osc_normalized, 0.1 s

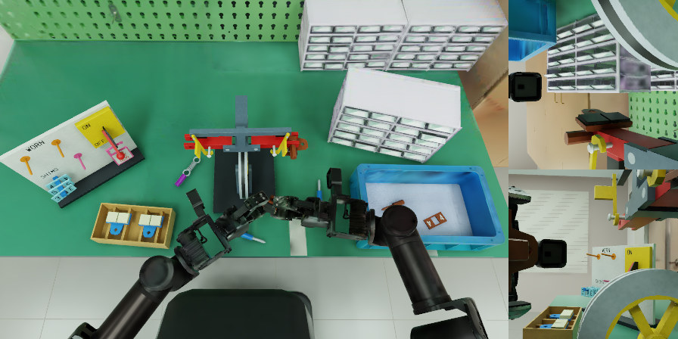R 401 -62 213, 12 99 3, 1 3 -100, 70. L 417 -44 213, 60 -80 -1, -2 -3 100, 89. Camera 138 -19 990, 43 1 -90, 2 -100 0

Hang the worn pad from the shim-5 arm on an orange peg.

[0.000, 0.000, 0.000, 0.000, 0.000, 0.000, 0.44, 0.000, 0.000, 0.000, 0.000, 0.000, 0.000, -0.63]
